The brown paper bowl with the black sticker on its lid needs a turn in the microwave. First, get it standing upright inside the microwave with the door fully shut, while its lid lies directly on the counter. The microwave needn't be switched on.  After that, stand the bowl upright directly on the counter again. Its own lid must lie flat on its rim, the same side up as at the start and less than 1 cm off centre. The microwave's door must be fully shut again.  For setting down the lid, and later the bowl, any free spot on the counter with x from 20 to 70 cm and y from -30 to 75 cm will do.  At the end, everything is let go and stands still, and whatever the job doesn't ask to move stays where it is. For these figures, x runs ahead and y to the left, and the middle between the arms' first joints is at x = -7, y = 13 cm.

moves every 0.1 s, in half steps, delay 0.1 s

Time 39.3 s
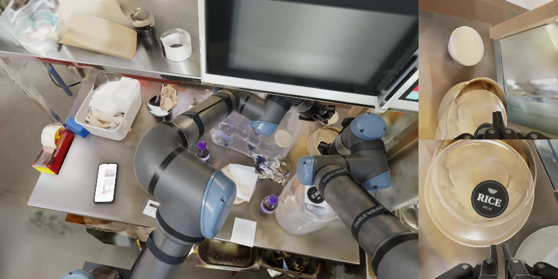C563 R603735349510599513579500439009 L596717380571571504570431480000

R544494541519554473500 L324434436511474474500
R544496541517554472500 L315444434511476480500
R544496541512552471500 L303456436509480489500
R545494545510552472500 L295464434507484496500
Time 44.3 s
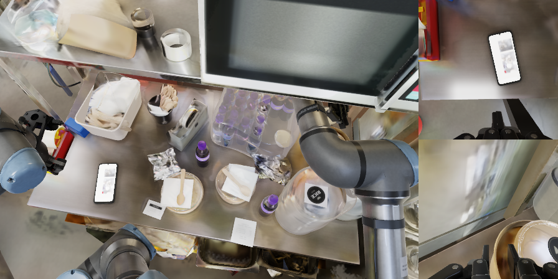C563 R624737384543562434430476432024 L387692323500600503599500483000

R509528487
R509528489
R509528489
R507524489
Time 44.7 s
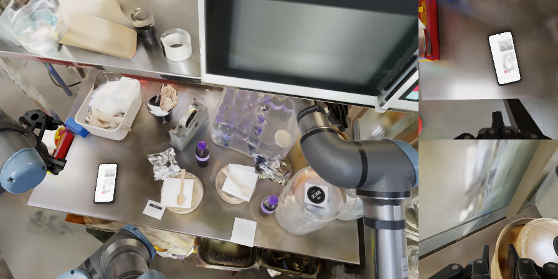C563 R625741383543562434430476432024 L387692323500600503599500483000

R508522491
R505514494
R503508497
R501502498499500498476
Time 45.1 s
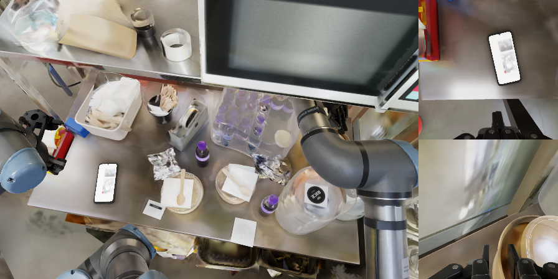C563 R626744382543562434430476432024 L387692323500600503599500483000

R502500499499500498476
R502498499499500498476
hold
R501500502500500500491
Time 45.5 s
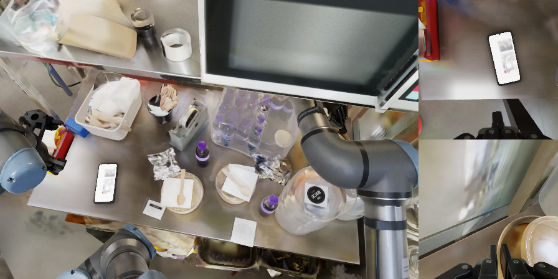C563 R626744382543562434430477432005 L387692323500600503599500483000

R500500500500500500495
R500500500500500500495
R500502500500500500495
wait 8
R500498500
R500494500499500502495
R500490500
R499486498
R500482500
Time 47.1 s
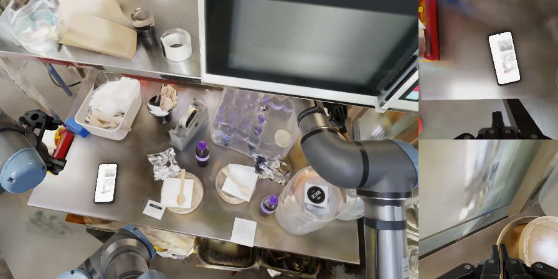C563 R626743382543562434430476432005 L387692323500600503599500483000

R500480500
R500480500
R500482500
R500484500
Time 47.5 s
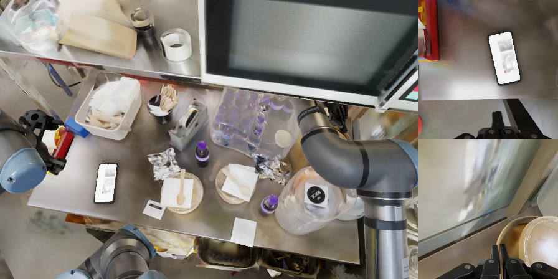C563 R626742382543561434430476433005 L387692323500600503599500483000

R501486502
R501490502
R501492502
R501494502
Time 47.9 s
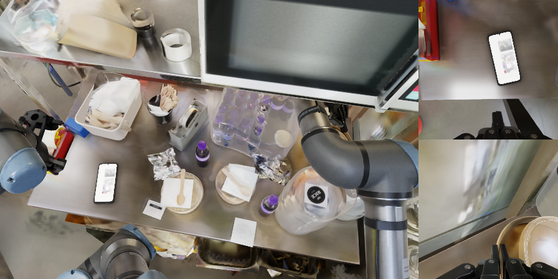C563 R626741382543562434430476433005 L387692323500600503599500483000

hold
hold
hold
hold
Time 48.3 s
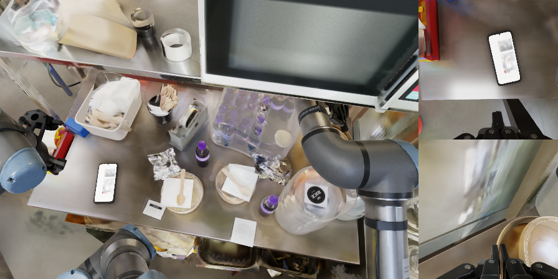C563 R626740382543562434430476432005 L387692323500600503599500483000

hold
R502502501500498500495
R503504503500496500495
R507504508500488500495
R508504514500482500495
R511502524500470500495
R513502530500462500495
R513498538500450500495
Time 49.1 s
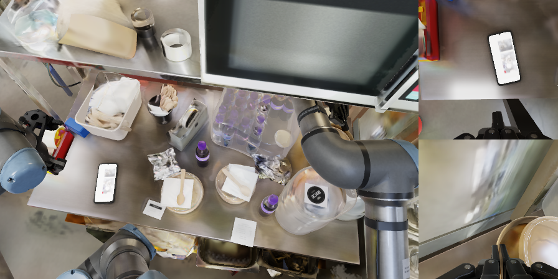C563 R628741384548562438437476427005 L387692323500600503599500483000

R513496544500440500495
R507490546500430500495
R501484546500424500495
R489472541499420498495
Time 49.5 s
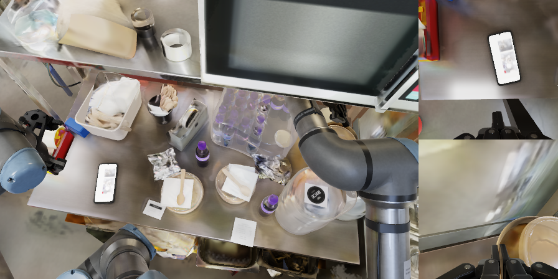C563 R629740389562562452457476413005 L387692323500600503599500483000

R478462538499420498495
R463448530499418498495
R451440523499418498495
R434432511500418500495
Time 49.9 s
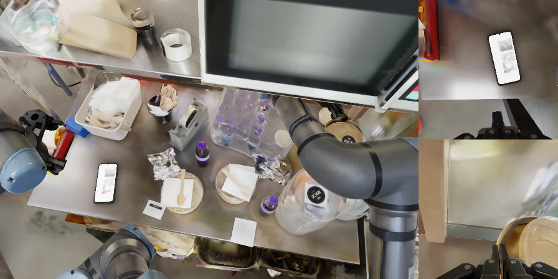C563 R627736394574562476489476404005 L387692323500600503599500483000

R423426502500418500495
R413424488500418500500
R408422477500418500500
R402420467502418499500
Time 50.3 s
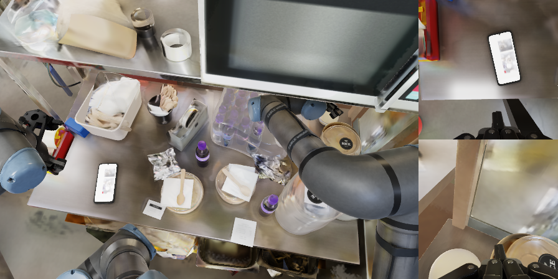C563 R617727394578563502522476405000 L387692323500600503599500483000

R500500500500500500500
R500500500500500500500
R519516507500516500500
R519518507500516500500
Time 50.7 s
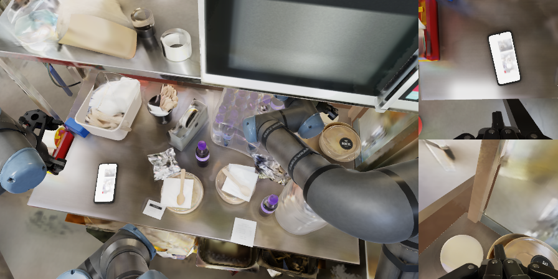C563 R613723393577563512534476409000 L387692323500600503599500483000

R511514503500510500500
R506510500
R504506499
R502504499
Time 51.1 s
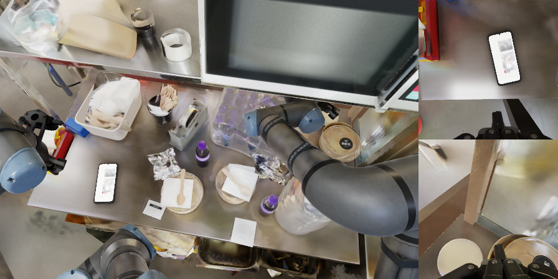C563 R615724394577563509530477407000 L387692323500600503599500483000

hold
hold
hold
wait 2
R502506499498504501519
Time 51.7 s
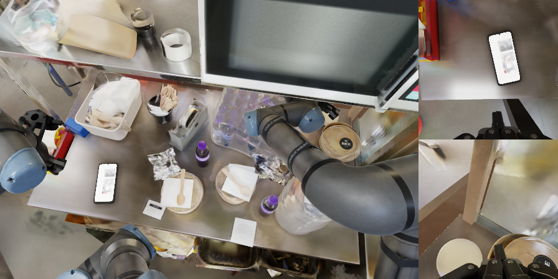C563 R615724394577563509529477407000 L387692323500600503599500483000

R508514500499510502519
R515528500500522506519
R523542501498534509519
R530554502500544513500
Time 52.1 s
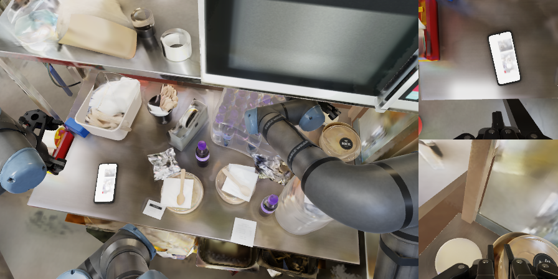C563 R616727394577564504525476406019 L387692323500600503599500483000

R534562502500552513500
R532560503500552513500
R530558503500552513500
R524546503499544511500
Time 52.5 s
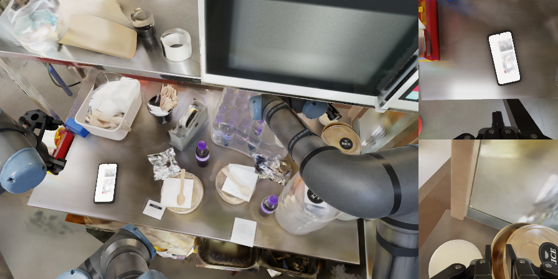C563 R619734394572568489507477403019 L387692323500600503599500483000

R518536505498536509500
R511524503499524504500
R507514502499514502500
R504508501501508502500
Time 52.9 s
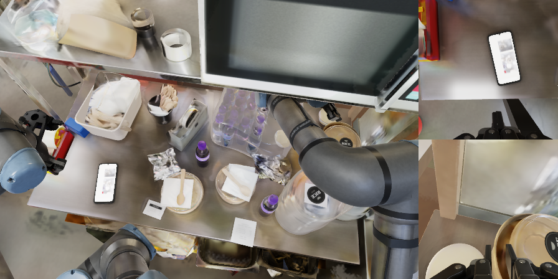C563 R621738394568571479494477403019 L387692323500600503599500483000

R502504501
hold
hold
hold
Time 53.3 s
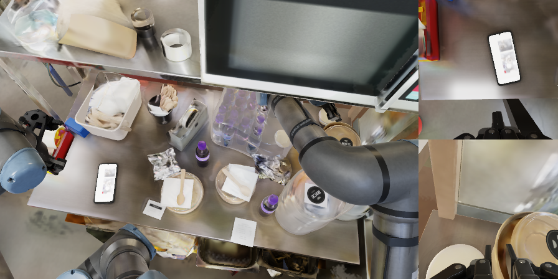C563 R622738395567571478493477403019 L387692323500600503599500483000

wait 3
R506506498
R510510497
R515518495
R519524492500502500500
R517524493
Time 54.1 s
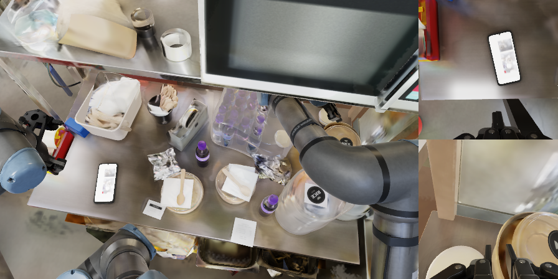C563 R623740394567571478492477403019 L387692323500600503599500483000

R515524494
R513522494
R511520495
R507516496
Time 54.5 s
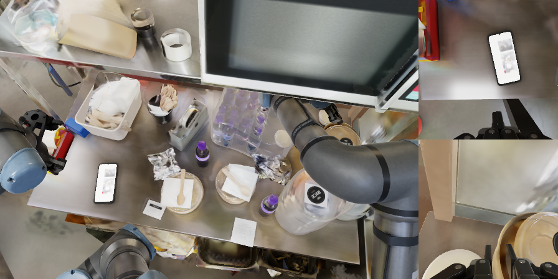C563 R625742394566571477491477403019 L387692323500600503599500483000

R506510498
R504506499499500498481
R502504499499500498481
R502502499499500498481
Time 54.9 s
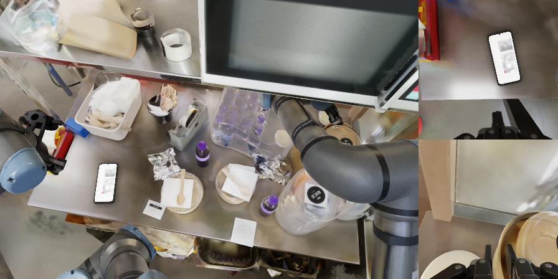C563 R625743393567571477491477403019 L387692323500600503599500483000

hold
hold
hold
hold
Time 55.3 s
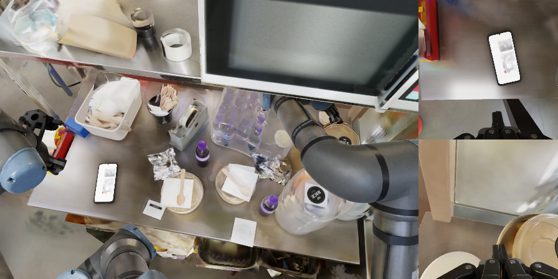C563 R625744393567571477491477403004 L387692323500600503599500483000

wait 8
R498498501
R498496501498500501497
R498492501
R498488501
R498484501
R498480501
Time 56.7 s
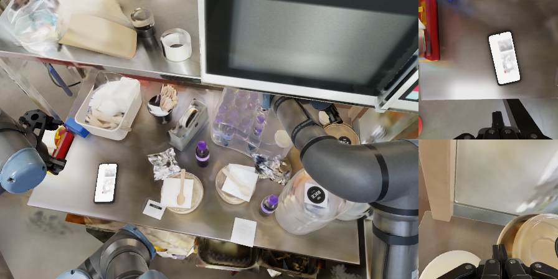C563 R625743393567571476491476403004 L387692323500600503599500483000

R498480501
R498480501
R501482502
R501486502
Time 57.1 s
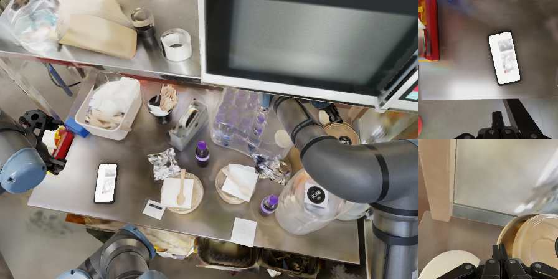C563 R625742393567570476491476403004 L387692323500600503599500483000

R501490502
R501490502
R501492502
R501492502
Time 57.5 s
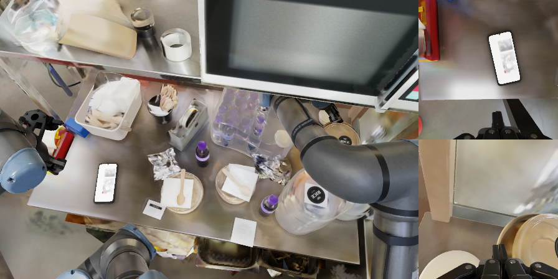C563 R625741393567570476491476403004 L387692323500600503599500483000

R501494502
R502496501
hold
hold
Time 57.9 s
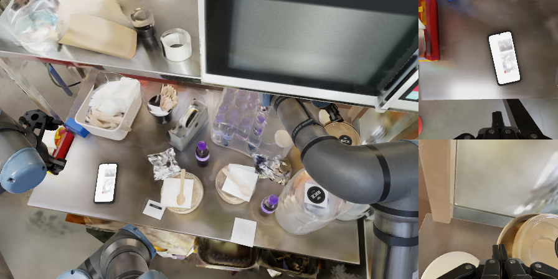C563 R625740393567571476491476403004 L387692323500600503599500483000

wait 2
R499500498500496500497
R498498499500494500497
R493492496500490500497
R486488494500486500497
R477478492500478500497
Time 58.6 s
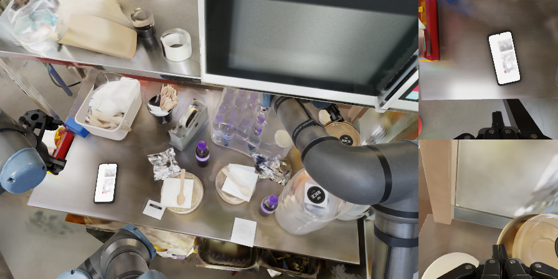C563 R625740393568571478494477403004 L387692323500600503599500483000

R470470490500472500497
R461462487500462500497
R454454485500454500497
R444446479499446498497
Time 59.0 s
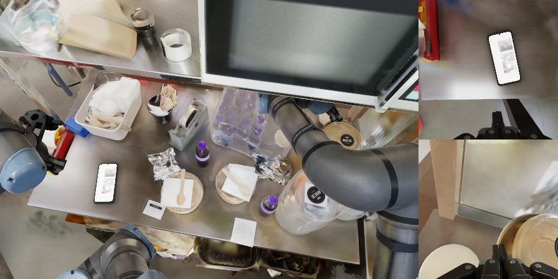C563 R621736392570571487506477403004 L387692323500600503599500483000

R436440473499440498497
R430436469499434498497
R426434464499432498497
R425434460501430498497
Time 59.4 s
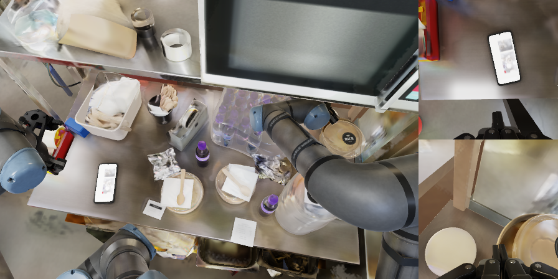C563 R613729389571570505530477408004 L387692323500600503599500483000

R424434456501430496497
R425434451501428496497
R426436449501428496497
R427436445501428498497
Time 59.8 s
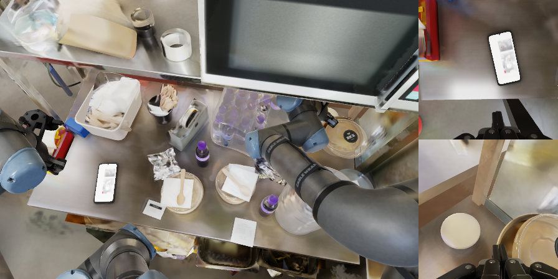C563 R605721384567569526556476420004 L387692323500600503599500483000

R426436443503428497497
R426438441504428499497
R425438439504428499497
R425440437502428499497
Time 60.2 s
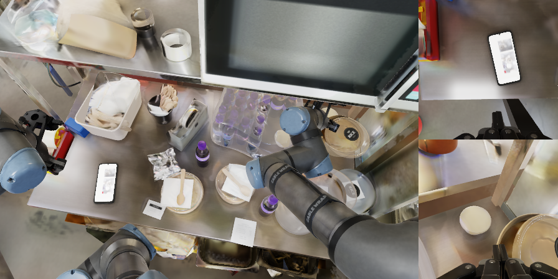C563 R596713377557568546576477440004 L387692323500600503599500483000

R425440437501428498497
R422442436501428498497
R420442436502428499497
R417444437504428499497
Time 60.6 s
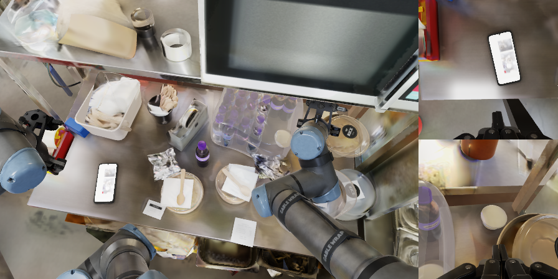C563 R587705370541568561591476465004 L387692323500600503599500483000

R412444437504428499497
R404446439502426499497
R397448441502426499497
R384454447502426499497
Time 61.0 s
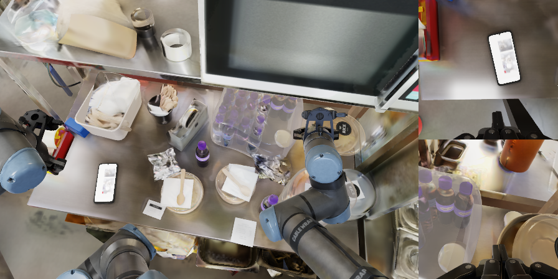C563 R577699363521567571597476493004 L387692323500600503599500483000

R372458450502428499497
R357464453500428500497
R346468452500428500497
R334474447498428501497
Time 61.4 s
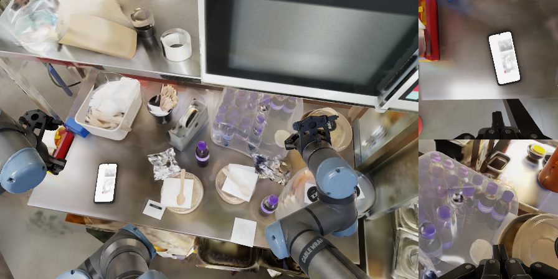C563 R562694357499567574595476522004 L387692323500600503599500483000

R325478444498428501497
R318486437498430499497
R315490434498430499497
R314496430498432499497
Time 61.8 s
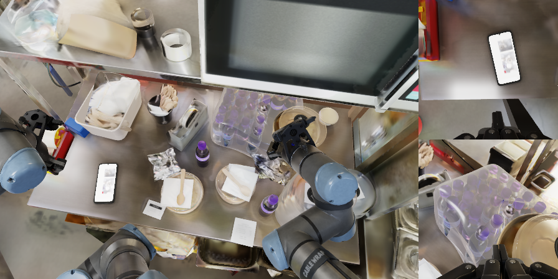C563 R541691350478567571584476549004 L387692323500600503599500483000

R314500428498434499497
R313504426498434499497
R313508425497436497497
R313510426497436497497
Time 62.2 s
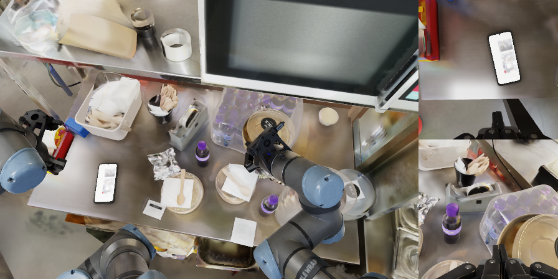C563 R519691342460568562567476570004 L387692323500600503599500483000

R313516426497436497497
R314522428497436497497
R314526428497438497497
R314534430498438499497
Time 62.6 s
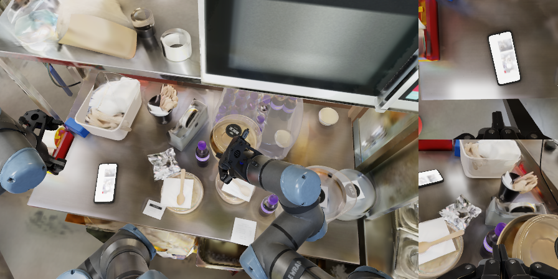C563 R497693334447569548546476585004 L387692323500600503599500483000

R315540432498438499497
R318552437498436499497
R320564441499436498497
R325576446499436498497
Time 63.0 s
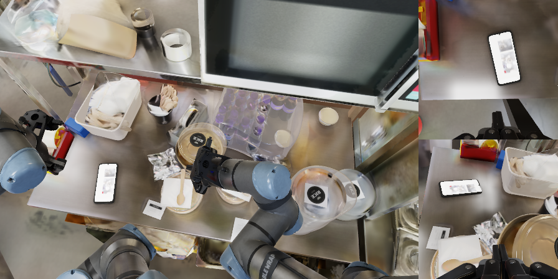C563 R475698326437570533523476595004 L387692323500600503599500483000

R329588451499438498497
R334600456499438498497
R338608461499438498497
R348616466500440500497
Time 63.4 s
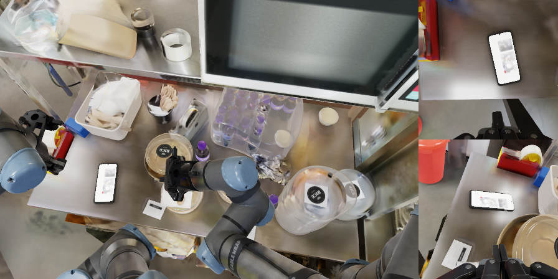C563 R455708321431571516497476597004 L387692323500600503599500483000

R355622470498442501497
R376622475498448501497
R392620480498454501497
R418610485498462501497
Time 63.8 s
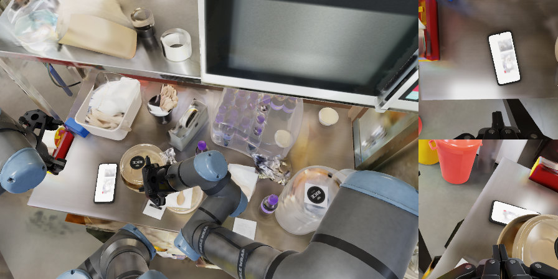C563 R439722318430571499475476594004 L387692323500600503599500483000

R438600489500470500497
R460584493500478500497
R476568497500484500497
R487546498500490500497
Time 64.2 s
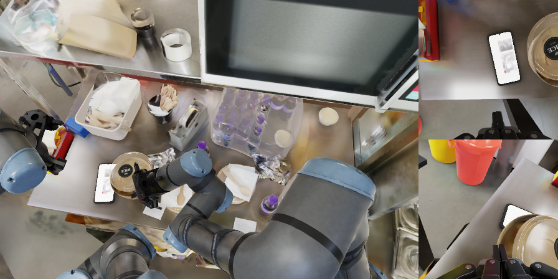C563 R432733317430571491464476590004 L387692323500600503599500483000

R493530498
R496518499
R498510499
R498506499
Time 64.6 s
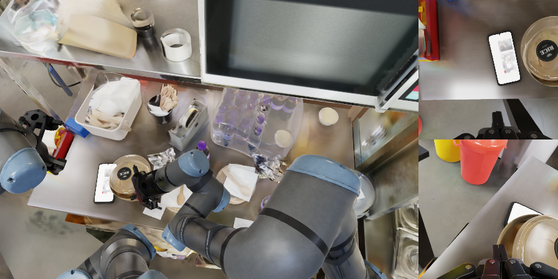C563 R431736316430571489462476589004 L387692323500600503599500483000

R498504499
hold
hold
hold
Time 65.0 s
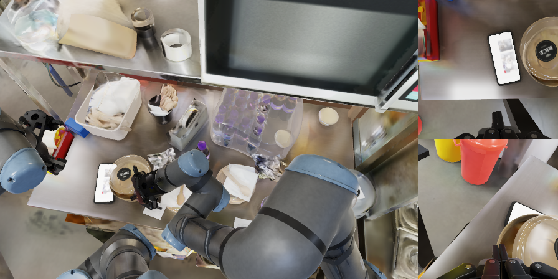C563 R431737316430571489462476589004 L387692323500600503599500483000

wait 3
R500504500
R500510500
R500518500
R500526500
R500528500
R500528500
R500524500498500499497
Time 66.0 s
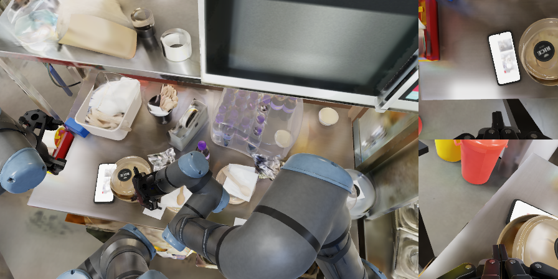C563 R431740316430571489462476589004 L387692323500600503599500483000

R500520500
R500516500
R500514500
R502512501
